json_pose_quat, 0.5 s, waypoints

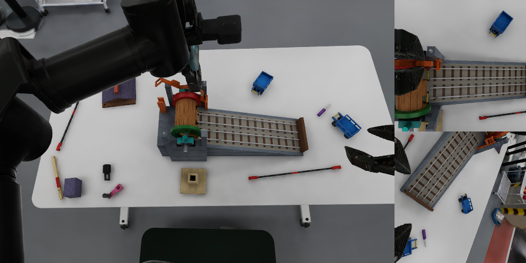R 396 -367 223, 61 42 -67, 58 -82 0, 75. L 537 22 245, 1 -18 -98, -100 -1 -1, 10. Camera 146 -4 860, 39 4 -92, 2 -100 -4
{"right": {"position": [0.396, -0.367, 0.223], "rotation": [0.121, -0.872, -0.277, -0.386], "gripper": 0.075}, "left": {"position": [0.537, 0.022, 0.245], "rotation": [0.060, 0.707, -0.702, 0.066], "gripper": 0.010}}

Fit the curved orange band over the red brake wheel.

{"right": {"rotation": [0.122, -0.869, -0.283, -0.387], "gripper": 0.076}, "left": {"position": [0.536, 0.032, 0.240], "rotation": [0.124, 0.698, -0.694, 0.126], "gripper": 0.000}}
